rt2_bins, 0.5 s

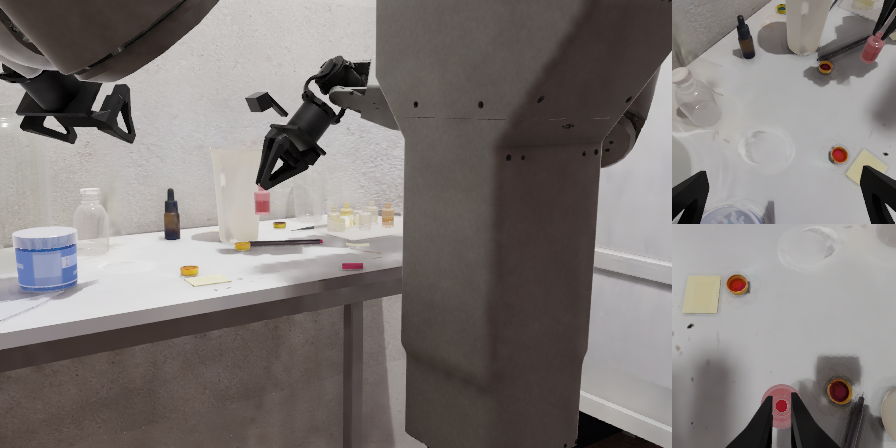R 386 119 122, 4 66 -75, 100 -6 0, 10. L 360 380 202, 49 -62 -62, -79 -62 0, 89. Camera -575 623 245, 82 -55 -18, -55 -83 0

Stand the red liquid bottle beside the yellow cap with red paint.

0 114 170 124 129 129 141 255 128 128 128 128 128 128 3
